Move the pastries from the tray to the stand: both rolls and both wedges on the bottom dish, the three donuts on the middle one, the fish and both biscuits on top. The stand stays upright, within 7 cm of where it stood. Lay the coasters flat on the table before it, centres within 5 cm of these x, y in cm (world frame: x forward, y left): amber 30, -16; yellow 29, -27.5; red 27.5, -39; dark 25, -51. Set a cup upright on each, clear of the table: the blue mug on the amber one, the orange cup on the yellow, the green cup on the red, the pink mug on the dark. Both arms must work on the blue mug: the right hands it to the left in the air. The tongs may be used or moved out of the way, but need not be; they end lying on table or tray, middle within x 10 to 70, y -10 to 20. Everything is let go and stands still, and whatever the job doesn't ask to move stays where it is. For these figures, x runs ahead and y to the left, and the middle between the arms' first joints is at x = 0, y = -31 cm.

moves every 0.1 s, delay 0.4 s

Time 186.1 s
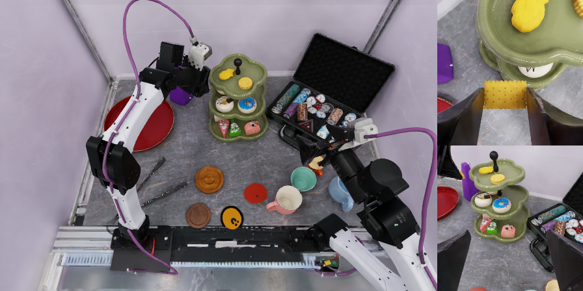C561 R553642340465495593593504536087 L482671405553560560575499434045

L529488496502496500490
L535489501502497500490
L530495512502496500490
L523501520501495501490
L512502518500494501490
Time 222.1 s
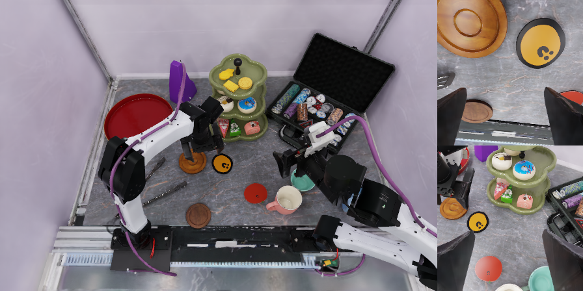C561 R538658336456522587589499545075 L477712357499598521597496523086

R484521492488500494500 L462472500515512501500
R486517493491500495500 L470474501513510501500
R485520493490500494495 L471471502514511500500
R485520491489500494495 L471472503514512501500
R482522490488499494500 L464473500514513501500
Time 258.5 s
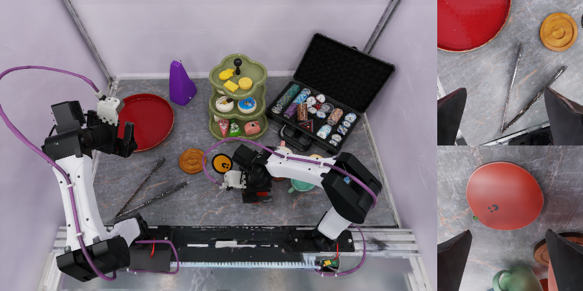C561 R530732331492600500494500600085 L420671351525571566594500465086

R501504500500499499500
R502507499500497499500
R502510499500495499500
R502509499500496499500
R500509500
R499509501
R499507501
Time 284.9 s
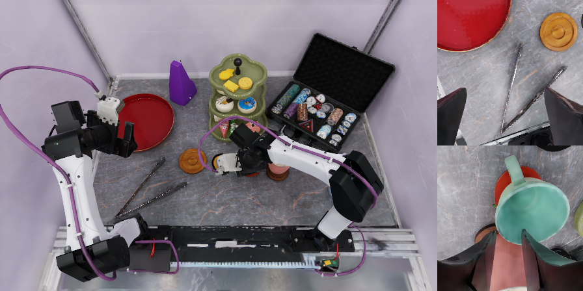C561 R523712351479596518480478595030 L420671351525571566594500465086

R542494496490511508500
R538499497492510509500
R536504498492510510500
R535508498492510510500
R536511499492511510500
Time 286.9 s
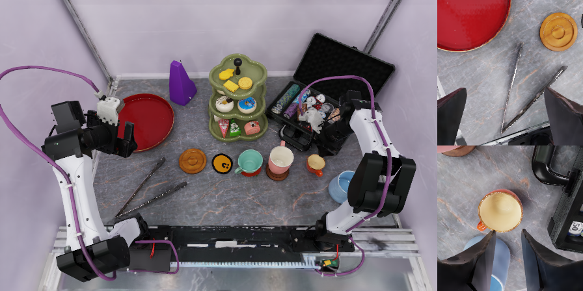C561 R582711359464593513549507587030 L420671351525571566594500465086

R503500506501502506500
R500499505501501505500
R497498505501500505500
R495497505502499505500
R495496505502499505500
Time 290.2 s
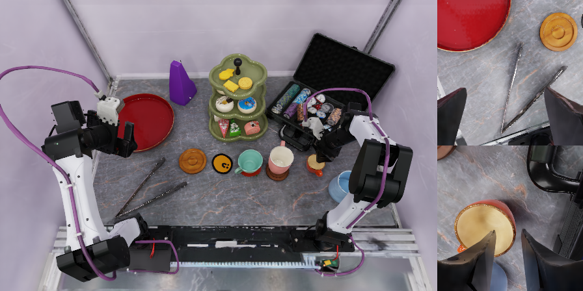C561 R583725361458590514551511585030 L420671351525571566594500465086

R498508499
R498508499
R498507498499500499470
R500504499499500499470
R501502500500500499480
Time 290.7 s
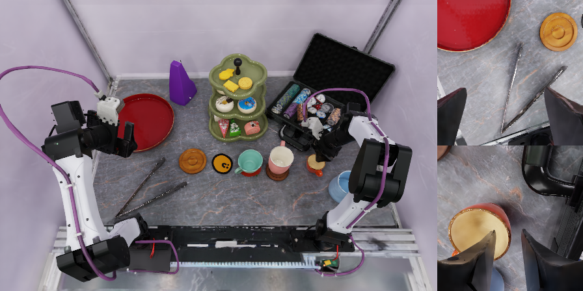C561 R583726362459590515551509585030 L420671351525571566594500465086

R502500500500500499496
R502500500500500499495
R501500500500500499495
R501477500
R501454500
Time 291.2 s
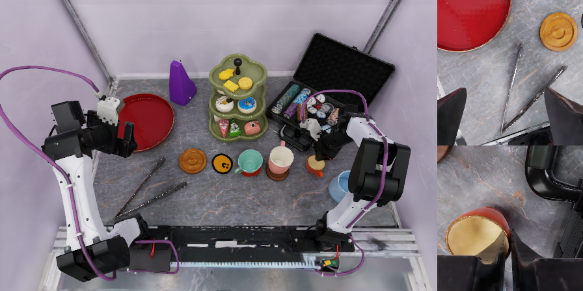C561 R583728361459590515552510585006 L420671351525571566594500465086

R501455500
R500462500
R497477494
R497486491
R498487495
R498487498
R498487499
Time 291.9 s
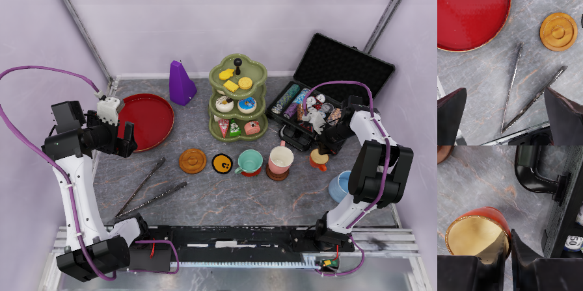C561 R584720363460591515552509585006 L420671351525571566594500465086

R499488502
R499492502
R499498501
R499502501
R499502501
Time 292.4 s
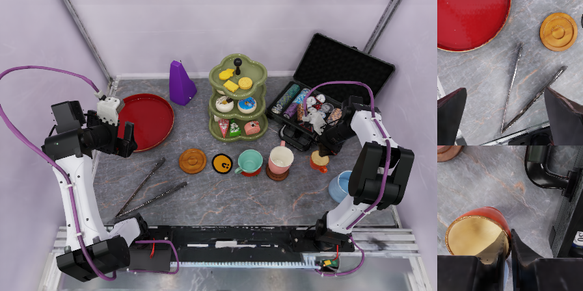C561 R583718361460591514552510585006 L420671351525571566594500465086

R499502501
R499502501
R499502501
R499502501
R499502501
R499502500
R499502500
R499502500
R500502499
R500502499
R497480498
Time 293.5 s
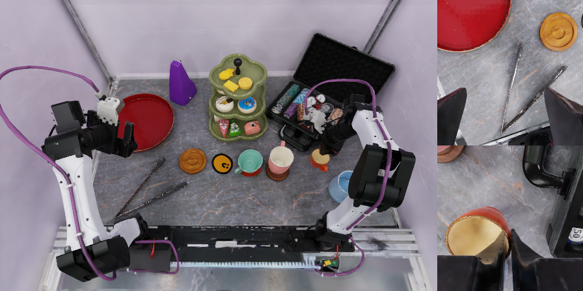C561 R583716362460590515552509585006 L420671351525571566594500465086

R494458497
R489438497
R483427494
R471436489
R462446484496502501495
R455465485495502501495
R453478488496503501495
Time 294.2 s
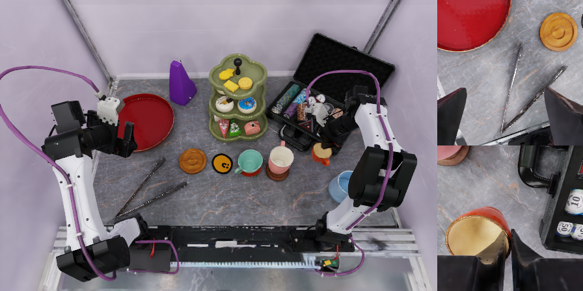C561 R582703365460590517551506586006 L420671351525571566594500465086

R456486492497505500495
R457489496499506499495
R458489501502506499495
R459490507504506498495
R474490510506506498495
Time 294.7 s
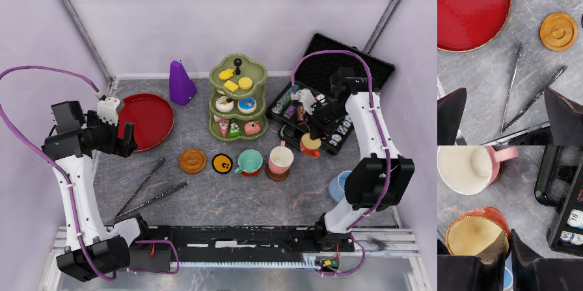C561 R566691363458590512547511587006 L420671351525571566594500465086

R474490513506507498495
R471492514506507498495
R462493515506506497495
R469495514505504497495
R470498515505505498495
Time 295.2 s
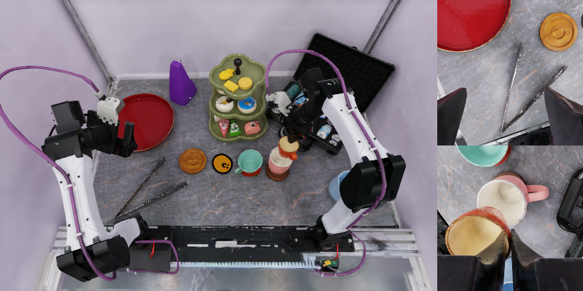C561 R549690360456590507547516587006 L420671351525571566594500465086

R470498516505506498495
R462496517506506498495
R469495516506505498495
R467495516506505499495
R468496517506506499495
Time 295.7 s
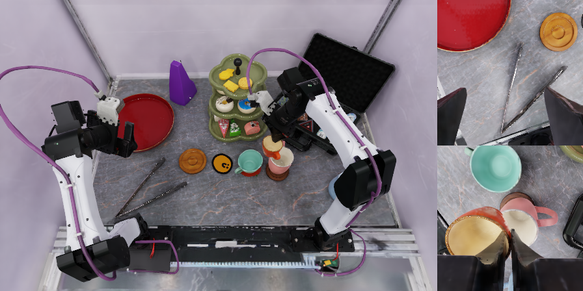C561 R536690361457590508547515587006 L420671351525571566594500465086

R460495518506506499495
R468495516506505499495
R466498515506505499495
R467499516506506499495
R459499517507505499495
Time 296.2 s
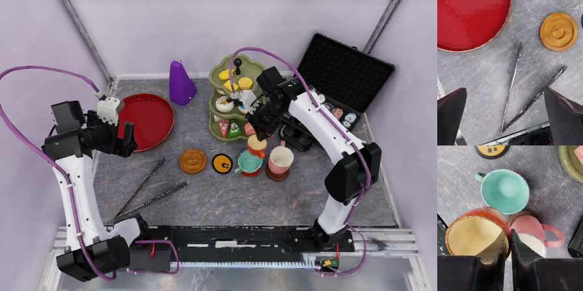C561 R521690363458590508548515586006 L420671351525571566594500465086

R455508516506504500495
R457517515506504500495
R468517516506505500495
R477523518507506501495
R483529519508506501495
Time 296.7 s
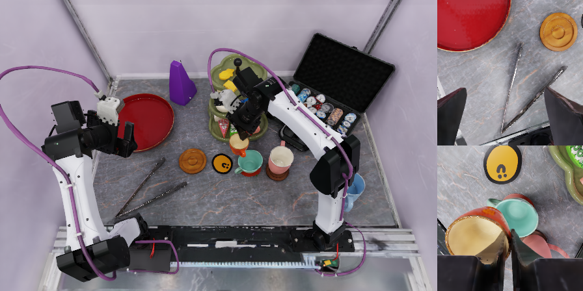C561 R508691364459591508548514586006 L420671351525571566594500465086

R486532518508505502495
R490538516508504501495
R489538516508503502495
R490538517508503502495
R491529517508503502495
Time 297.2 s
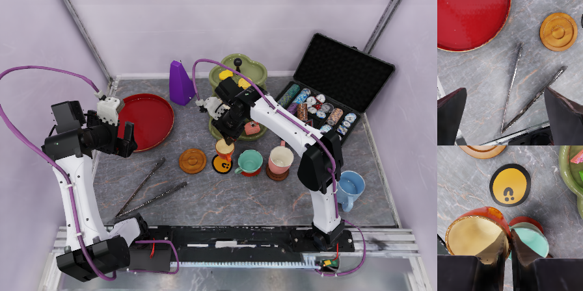C561 R498702364460591507549515586006 L420671351525571566594500465086

R491524517508503502495
R492520516508503501495
R493518514508503501495
R495518512507503500495
R496514511506503500495
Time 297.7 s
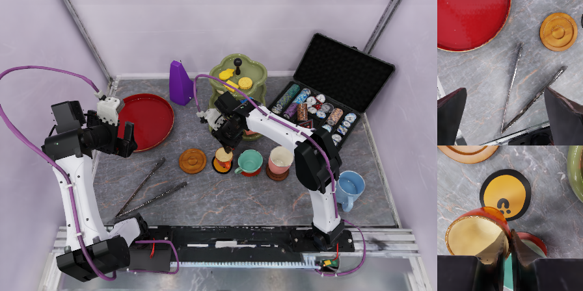C561 R497716365460591507550515586006 L420671351525571566594500465086

R496511511506503500495
R496510511506503500495
R497510510506503500495
R498510510505503500495
R498510509505503499495
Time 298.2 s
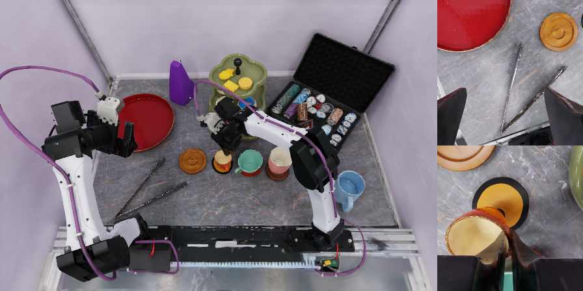C561 R496723366459591509550514586006 L420671351525571566594500465086

R498510510505503499495
R498508509505503499495
R499506509505503499495
R499504508505503499495
R499503508505503499495
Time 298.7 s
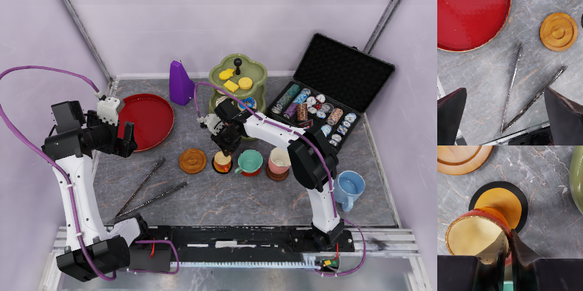C561 R496725366458590509550514586006 L420671351525571566594500465086

R499503508505503499495
R499503508505503499495
R499502507505503500495
R499501506503502500495
R499500504
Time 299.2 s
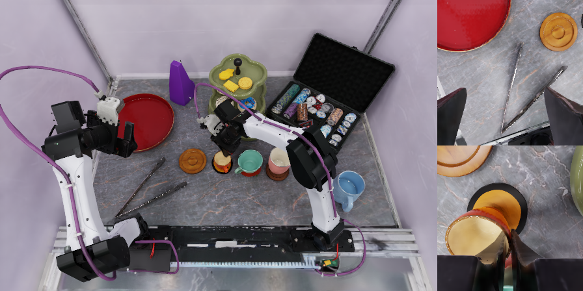C561 R496726367458590510550514586006 L420671351525571566594500465086

R499499504
R499499503
R499499503
R499499503
R499499503
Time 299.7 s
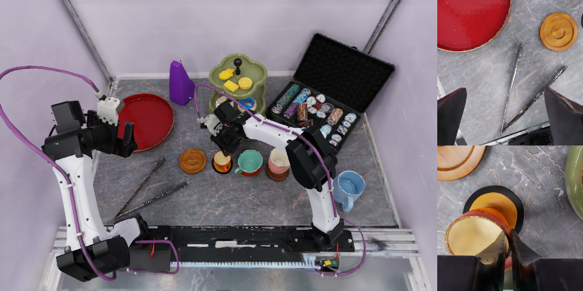C561 R496727367459590513552511585006 L420671351525571566594500465086

R499499503
R499499503
R499499503
R499499503
R499499503
R499499502502500501525
R499499502502500501525
R499499501501500500522
R502498495
R503498493497499498500
R503498493497499498500
R503498493497499498500
R506476492497499499500
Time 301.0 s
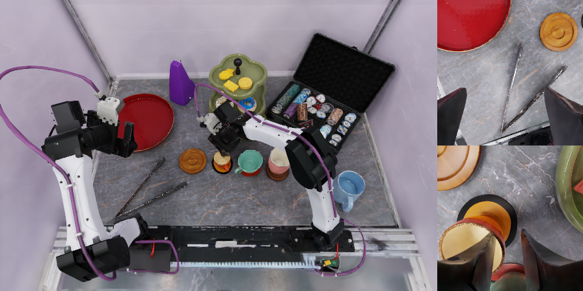C561 R495728370458589518553508585030 L420671351525571566594500465086

R507453493
R515443492
R524441491501499501500
R538454487
R545468486500499499500
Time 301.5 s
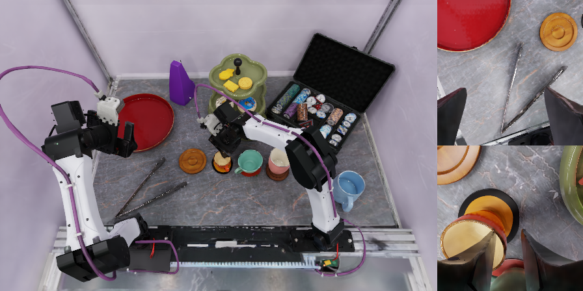C561 R496727369460591515553509584030 L420671351525571566594500465086

R551481486
R553489484498500497500
R550490483498499498500
R548487483499498498500
R535490487
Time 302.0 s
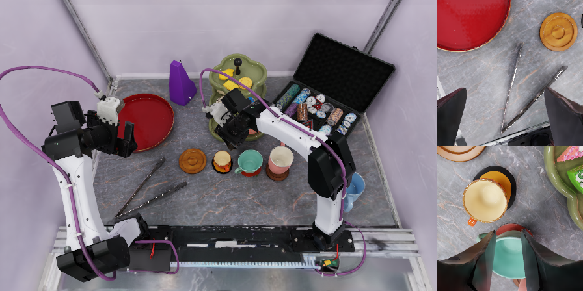C561 R504708366459589519552506585030 L420671351525571566594500465086

R535491487
R537493486498498500500
R545494483498498499500
R535494485
R534493485499498500505
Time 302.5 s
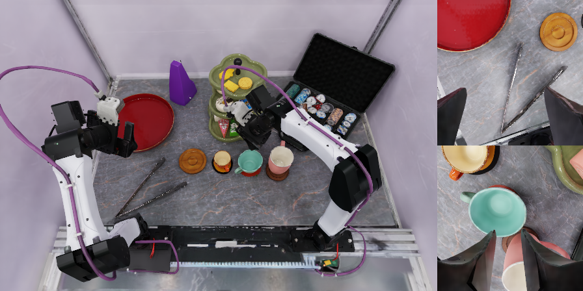C561 R521701363462590521553502585030 L420671351525571566594500465086

R535495484498497500505
R543498482497498499500
R535499485497499500500
R534499484498498500500
R535502483497496500500
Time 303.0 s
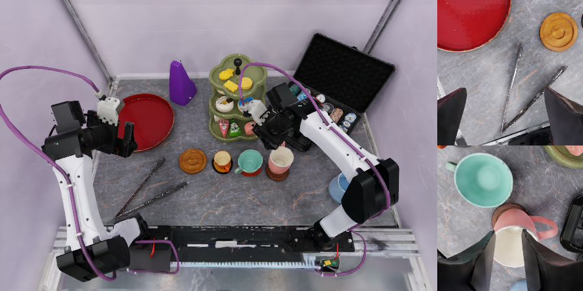C561 R535697360463590523553500585034 L420671351525571566594500465086

R542503481497497500500
R534503484497498500500
R532504483498497501500
R532506482498495501500
R539508481497496501500
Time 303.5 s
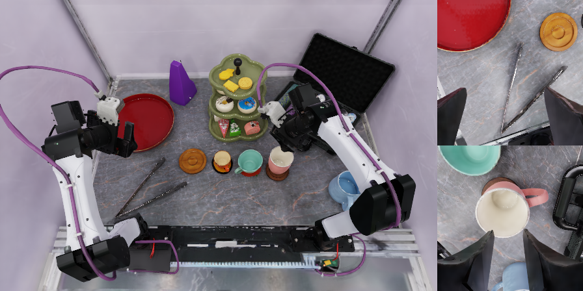C561 R548694357465590525554498584034 L420671351525571566594500465086

R532507484497497501500
R529508484498496502500
R529511482498495502500
R536513481498496502500
R528510484498497502500
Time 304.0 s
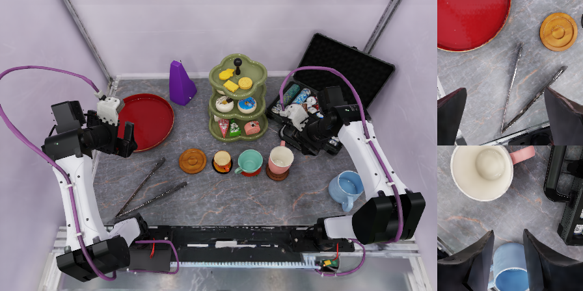C561 R564693354468591527555495583034 L420671351525571566594500465086

R526511485499495503500
R526513484499494503500
R533516482499495503500
R526513485498497503500
R523513486499495504505
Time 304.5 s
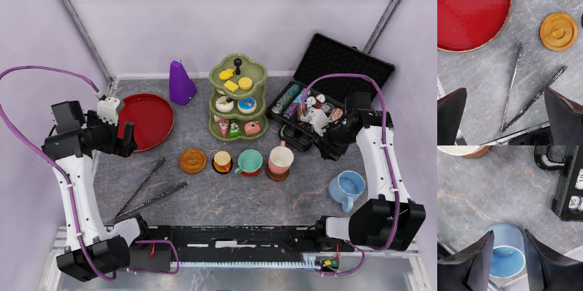C561 R579695350470591528555492583034 L420671351525571566594500465086

R524514486499495504505
R528516485499495505500
R524517486498497505500
R517517488498495506500
R511515490498495506500
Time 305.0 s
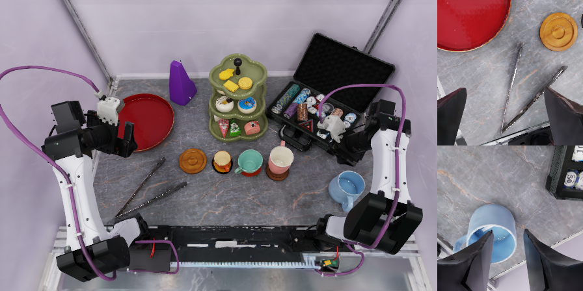C561 R593697346472591530553489584038 L420671351525571566594500465086

R510514490498496506500
R509513491498498506500
R506511492499498507500
R503510493499498507500
R502509494499499507500
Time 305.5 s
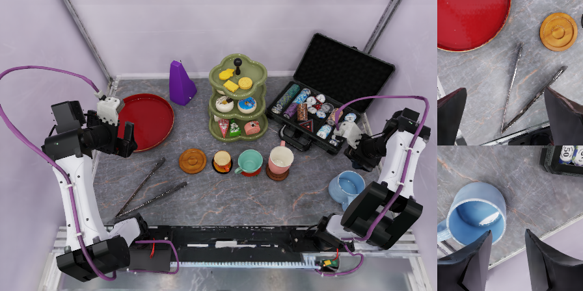C561 R604700344474592530553487584039 L420671351525571566594500465086

R500509494499499507500
R500508495499499507500
R501508495499500507500
R498507496499500507500
R496505497499500507500
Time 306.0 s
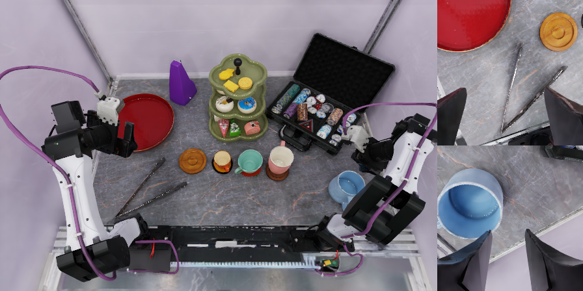C561 R610702342474592530551487585039 L420671351525571566594500465086

R494504497500500507500
R493504498499500507500
R493504498499501507500
R493504498499501507500
R494503498499501506500
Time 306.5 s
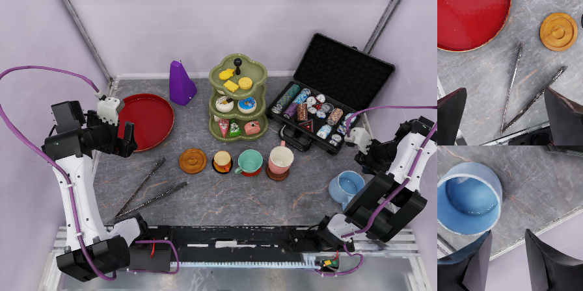C561 R612703341473592530550487585039 L420671351525571566594500465086

R495502498500501504500
R497500499
R498500499
hold
hold
